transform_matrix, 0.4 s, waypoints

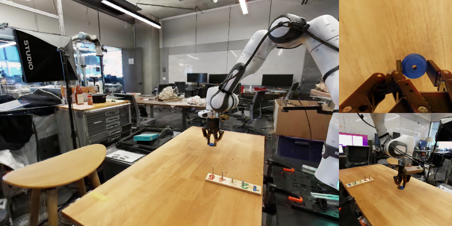R 533 -160 47, 0 2 -100, -98 20 1, 37. Camera 253 824 443, 50 -84 -20, -86 -51 0
matrix: -0.198 -0.980 -0.003 0.533 -0.980 0.198 0.023 -0.160 -0.022 0.008 -1.000 0.047; gripper: 0.037

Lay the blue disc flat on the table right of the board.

matrix: -0.174 -0.985 0.009 0.543 -0.985 0.174 0.005 -0.166 -0.006 -0.008 -1.000 0.027; gripper: 0.000
